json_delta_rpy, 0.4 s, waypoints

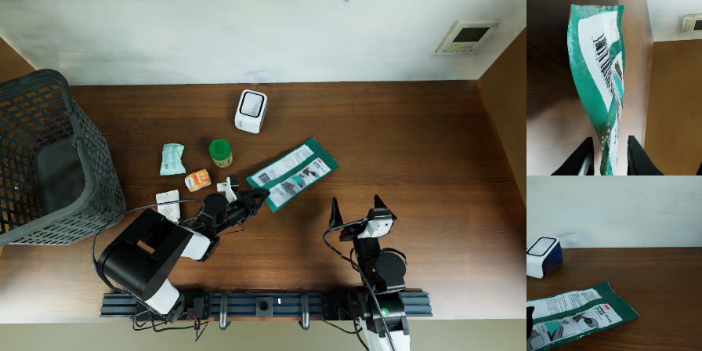R 244 -227 186, 99 9 -7, 9 -99 -6, 100. L 298 1 73, 55 -78 -31, 14 -28 95, 22. Camera 49 -7 860, 37 1 -93, 0 -100 -2

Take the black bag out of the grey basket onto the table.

{"right": {"position": {"x": 0.0, "y": 0.0, "z": 0.6}, "rotation": {"roll": 0.1, "pitch": -0.1, "yaw": 0.0}}, "left": {"position": {"x": 1.2, "y": 0.7, "z": -25.4}, "rotation": {"roll": 3.3, "pitch": 6.0, "yaw": 1.4}, "grip": 0.59}}
